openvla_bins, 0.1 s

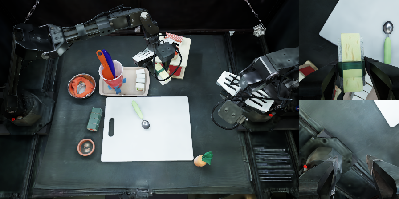R 263 11 658, 2 39 92, -78 -58 26, 42. L 41 -97 770, 29 75 59, -83 51 -23, 36. Camera 843, 0 -40 -91

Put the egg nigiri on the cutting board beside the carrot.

128 128 128 128 128 128 176 131 136 126 128 128 128 0
